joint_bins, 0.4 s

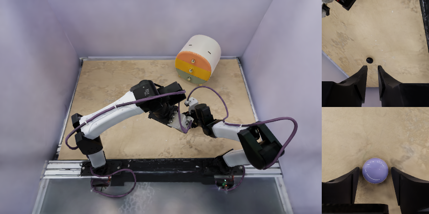R joints 28 79 22 14 0 -2, 270 -161 19, 63 35 -69, 49 -87 2, 65. L joints -68 101 118 -90 -5 53, 172 10 278, 18 -24 -96, -85 45 -27, 21. Camera -166 9 950, 49 0 -87, 0 -100 0

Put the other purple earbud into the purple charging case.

128 120 133 118 126 128 184 128 128 128 128 128 128 57
